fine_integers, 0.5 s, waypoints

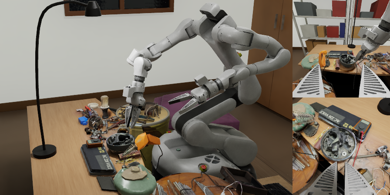R 544 125 108, 29 23 -93, 56 -83 -3, 21. L 337 250 232, 93 -2 -37, -1 -100 2, 119. Camera 1014 1693 864, -32 -88 -34, -94 34 0
54408,12474,10771,-28304,-8516,-5331,2058,33729,25048,23200,25838,106,17439,11931

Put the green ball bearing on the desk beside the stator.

56159,16261,8441,-28740,-8594,-5083,1994,33729,25048,23200,25838,106,17439,11921
